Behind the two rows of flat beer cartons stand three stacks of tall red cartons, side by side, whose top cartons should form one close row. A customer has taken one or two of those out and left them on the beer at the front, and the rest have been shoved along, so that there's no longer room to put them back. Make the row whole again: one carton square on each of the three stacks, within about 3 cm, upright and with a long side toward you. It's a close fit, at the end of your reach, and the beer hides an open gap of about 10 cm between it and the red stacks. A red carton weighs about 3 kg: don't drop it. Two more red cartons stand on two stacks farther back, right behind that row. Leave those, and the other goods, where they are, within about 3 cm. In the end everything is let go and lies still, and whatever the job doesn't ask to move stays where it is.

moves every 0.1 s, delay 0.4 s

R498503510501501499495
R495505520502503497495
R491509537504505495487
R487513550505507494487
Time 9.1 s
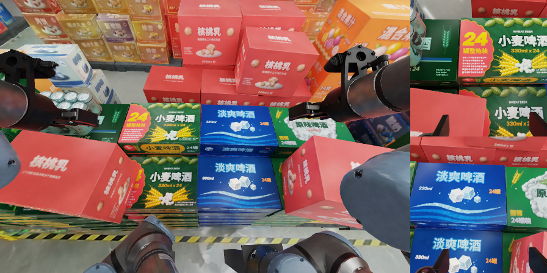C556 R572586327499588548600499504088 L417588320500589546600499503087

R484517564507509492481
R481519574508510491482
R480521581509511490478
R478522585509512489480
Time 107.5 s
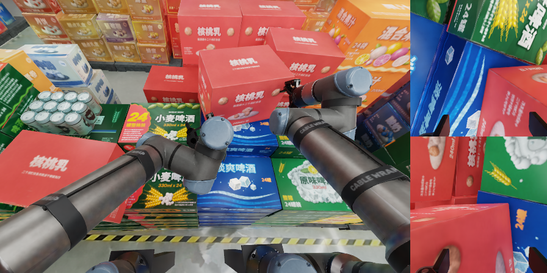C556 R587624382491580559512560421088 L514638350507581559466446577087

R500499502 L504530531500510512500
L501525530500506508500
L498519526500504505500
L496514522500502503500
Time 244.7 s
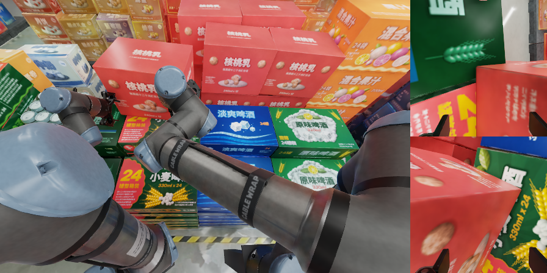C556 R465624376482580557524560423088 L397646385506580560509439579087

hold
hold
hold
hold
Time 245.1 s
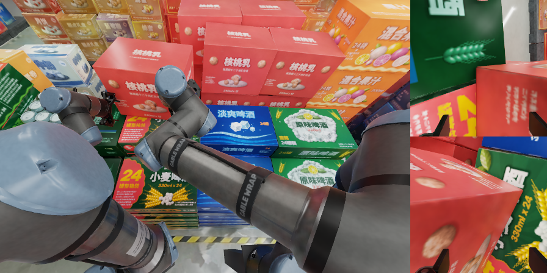C556 R465624377482580557524560423088 L397646385507580560509440579087

R500500501
R500500502501499499500 L500500501
R500500504 L500499503
R500499505 L500499504
R500498506 L501499504
R501497506 L501499505
R501497506 L501499504
R501498505 L501499504
R500498505 L501500504
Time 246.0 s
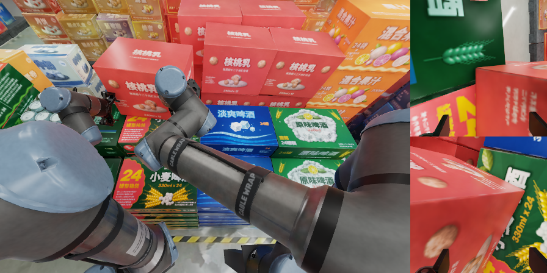C556 R465624378482580558525560424088 L397646386507580560509439579087

R500499504 L501500504
R500500504 L500500504
R500500504 L500500504
R500500504 L500500504
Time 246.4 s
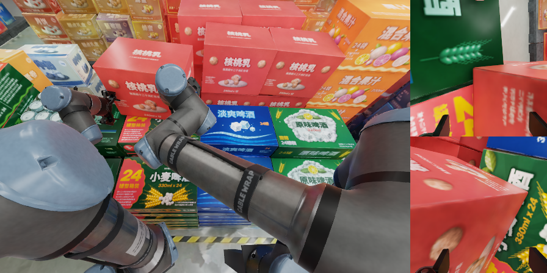C556 R465623379482579558525561424088 L397646387507580560509439579087

R500500505 L500500504
R500500505 L501501504
R501500505 L501501504
R501500505 L501501504
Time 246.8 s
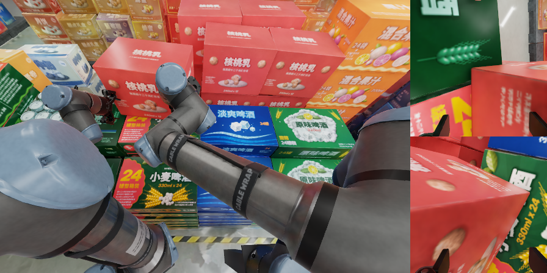C556 R465623380482579558525561424088 L397646388507580560509439579087

R502500505 L501500504
R502500505 L501500504
R502500505 L501500504
R501500505 L501500504
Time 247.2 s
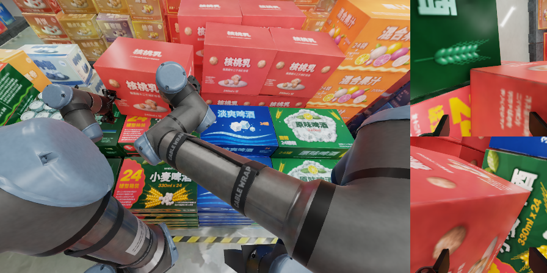C556 R465623381481580558525561424088 L397646389507580560509439579087

R501500505 L502500504
R502499505 L502500505
R502499505 L502501505
R502499505 L502501505
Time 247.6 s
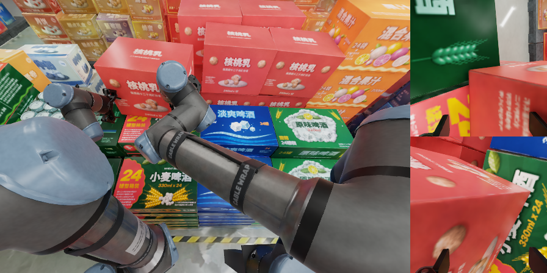C556 R465623382481580558525561424088 L397646390507580560509439579087

R502500506 L502501504
R502500506 L502501504
R502500506 L502500504
R502500505 L502500504
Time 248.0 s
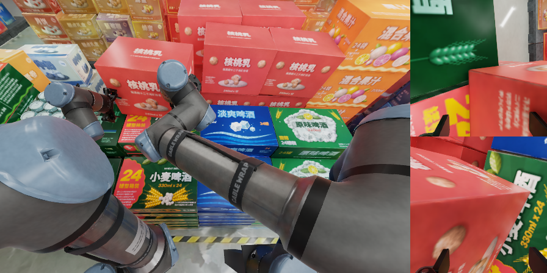C556 R465623383481580558525561424087 L398646391506580560509440579087

R502500505 L502500504
R502500505 L502500504
R502500505 L502500505
R502500505500501500500 L502500505
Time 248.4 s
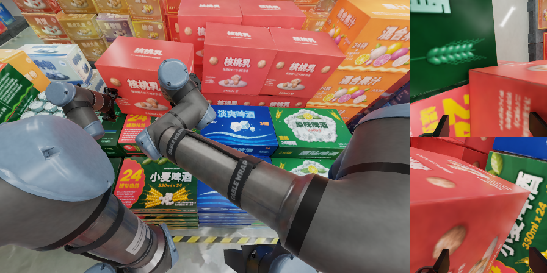C556 R465623384481580558525561424088 L398646392507580560509440579087

R502500505 L502501505
R502500505 L502501504
R502500505 L502501504
R502500505 L502501504
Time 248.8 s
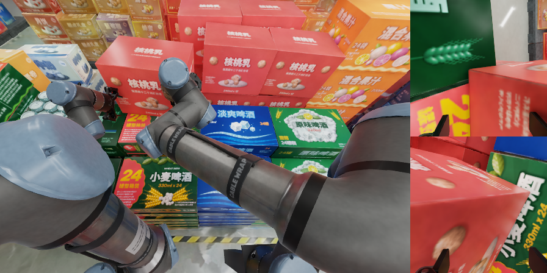C556 R466623385481580558525561424088 L398646393506580560509439579087

R502500506 L502500504
R502500506 L502500504
R502500506 L502500504499499500500
R502500505 L502501504
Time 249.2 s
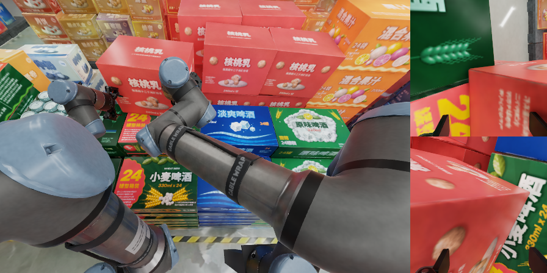C556 R466623386482580558524561424087 L398646394507580560509440579087

R502500505 L502501504
R502500505 L502501504
R502500505 L502501505
R502500505 L502501505
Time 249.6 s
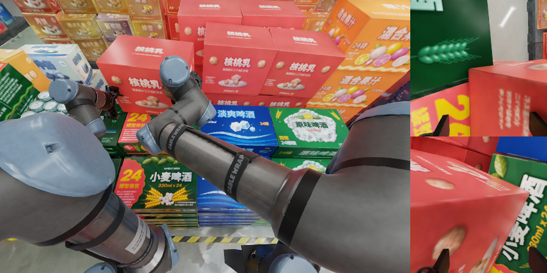C556 R466623387482580558524561424088 L399646395506580560509440579087

R502500505 L502501504
R502500505 L502501504
R502500505 L502501504
R502500505 L502501504
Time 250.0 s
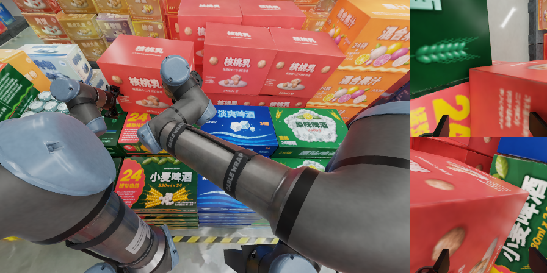C556 R467623388482580558524561424088 L399646396506580560508440580087

R502499505 L502501504
R502499505 L502501504
R502500505 L502500504
R502500506 L502500504
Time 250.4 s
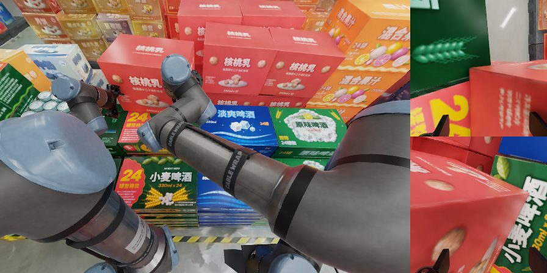C556 R467623389482580558524561424088 L399646397506580560508440580087

R502500506 L503501504
R502500506 L503501504
R502500505 L502501505
R501500505 L502501505
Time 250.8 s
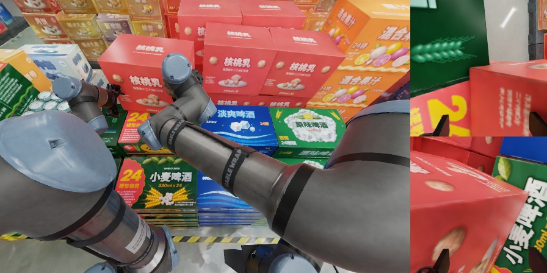C556 R467623390482580558524561424087 L400646398506580560508440580087

R501500505 L502500505
R502500505 L502500504
R502500505 L502500504
R502500504 L502500503
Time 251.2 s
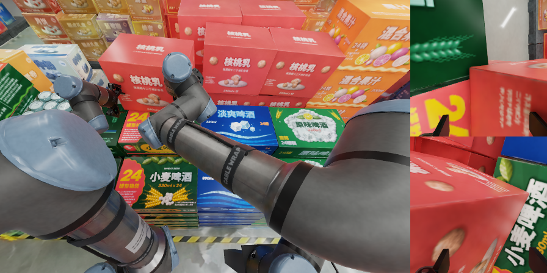C556 R467623391482580558524561424088 L400646399506580560508440580087

R501500503 L502500502
R501500502 L501501502
L501501501
hold
